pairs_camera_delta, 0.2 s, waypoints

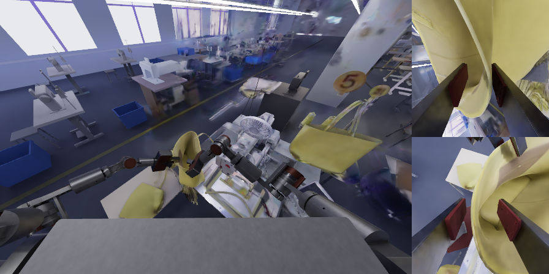R -107 209 741, -53 51 67, 33 -61 72, 43. L -212 169 845, 69 8 72, -50 77 39, 31. Base. Camera 932, 0 -70 -71

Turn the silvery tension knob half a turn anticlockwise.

R: position x=+0 y=+0 z=+0 rotation rx=+0.1 ry=-0.1 rz=+0.1 grip=-1 | L: position x=+0 y=+0 z=+0 rotation rx=+0.2 ry=+0.0 rz=+0.2 grip=-1 | base forward=+0 left=+0 turn_left=+0.0
